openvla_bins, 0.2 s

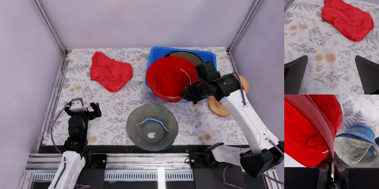R 186 5 829, -18 8 98, 40 92 0, 2. L -280 57 960, -7 -77 63, 98 -16 -9, 92. Camera 976, -2 -51 -86

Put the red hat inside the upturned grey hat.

122 144 119 128 118 112 0 128 128 128 128 128 128 255
